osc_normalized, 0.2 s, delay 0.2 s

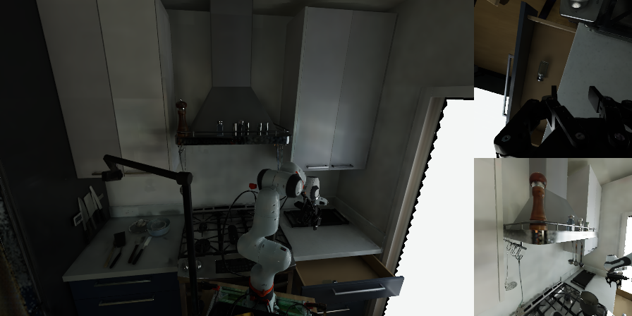R 461 -288 220, -11 -9 -99, 83 55 -15, 51. Camera -803 -41 1051, 94 20 -29, 21 -98 1

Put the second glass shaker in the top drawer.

[0.028, 0.205, 0.218, -0.087, -0.049, 0.090, -0.19]
